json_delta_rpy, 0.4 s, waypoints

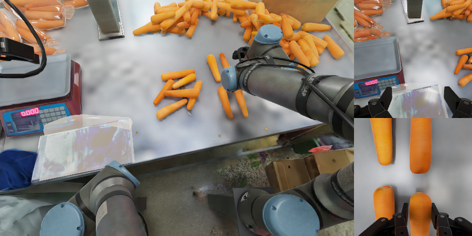R 520 -304 44, 1 0 -100, 17 -99 0, 40. L 373 364 431, 47 1 -88, 0 -100 -1, 87. Camera 76 1 752, 39 -1 -92, -3 -100 0

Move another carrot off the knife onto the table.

{"right": {"position": {"x": -0.5, "y": 0.0, "z": -17.6}, "grip": 0.71}}
